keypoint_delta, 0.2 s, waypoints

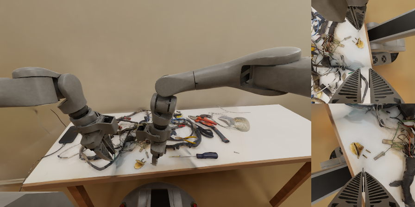R -3 550 383, -8 100 2, 25 0 97, 3. L -192 462 358, 20 97 9, -4 11 -99, 23. Base. Camera 576, 0 50 87, 100 0 0

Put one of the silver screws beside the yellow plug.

R503510498502500504500500495 L500500500500500496500500504 B500500500
